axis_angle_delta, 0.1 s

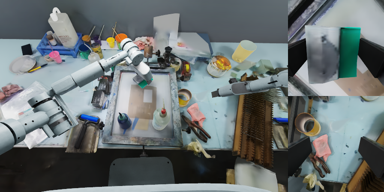R 511 -426 224, 37 3 -93, 10 -100 0, 87. L 661 -30 171, 20 -24 -95, -75 -66 1, 82. Base. Head -2 61. Camera 171 -4 827, 49 -3 -87, -3 -100 1

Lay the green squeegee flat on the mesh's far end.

right position: 0.0 0.0 0.0; rotation: -0.60 -0.12 0.79 0.1; gripper: 8.8
left position: 0.1 0.1 -0.1; rotation: 0.04 0.29 0.96 0.1; gripper: 7.6
base: 0.0 0.0 0.0
head: -0.1 -0.1
